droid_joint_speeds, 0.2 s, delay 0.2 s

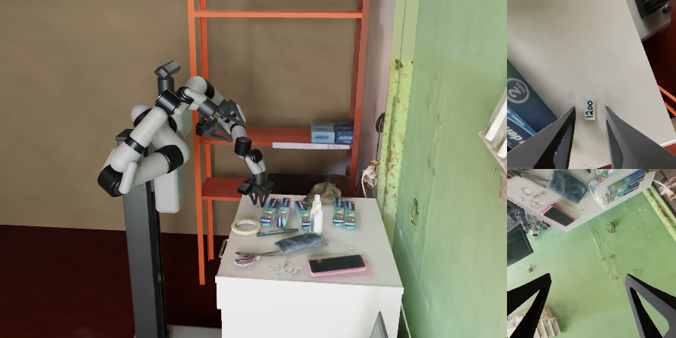R joints 43 72 127 -140 30 -39 -90, 278 -246 394, 78 1 -62, 28 88 37, 89. L joints -41 45 -75 -130 -44 43 -80, 323 46 15, 0 0 -100, -85 52 0, 35. Camera 511 -1747 819, -11 93 -34, 99 12 0

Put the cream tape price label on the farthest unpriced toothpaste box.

[0.00, 0.00, 0.00, 0.00, 0.00, 0.00, 0.00, 0.01, 0.02, -0.01, -0.01, 0.04, 0.00, -0.02, 0.04, 0.60]
